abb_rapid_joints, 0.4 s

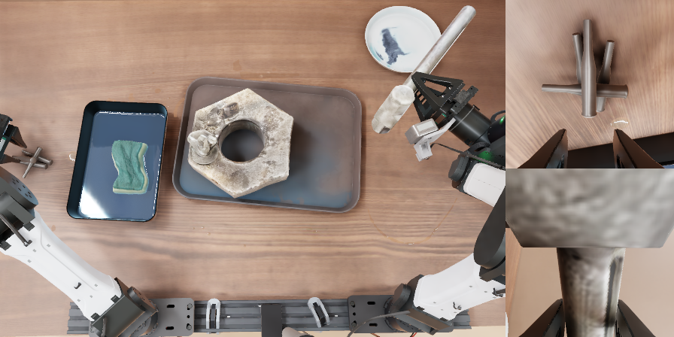R joints -26 103 39 66 -71 -88, 405 -268 217, 71 71 2, -2 0 100, 31. L joints 42 135 119 -83 8 -29, 329 521 78, -3 -21 -98, 95 -30 4, 30. Camera 28 40 913, 30 -1 -95, -2 -100 1
T_ROB_R: MoveAbsJ [-25.9,102.8,39.4,66.3,-71.0,-88.3], vmax, fine, tool0;
T_ROB_R: g_MoveTo 30.6;
T_ROB_L: MoveAbsJ [41.8,135.5,119.0,-82.6,7.6,-29.2], vmax, fine, tool0;
T_ROB_L: g_MoveTo 30.2;

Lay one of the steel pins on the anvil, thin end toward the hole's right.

T_ROB_R: MoveAbsJ [-25.9,102.9,39.4,66.3,-71.0,-88.1], vmax, fine, tool0;
T_ROB_R: g_MoveTo 0.0;
T_ROB_L: MoveAbsJ [41.1,136.1,114.6,-79.4,7.1,-30.2], vmax, fine, tool0;
T_ROB_L: g_MoveTo 29.5;
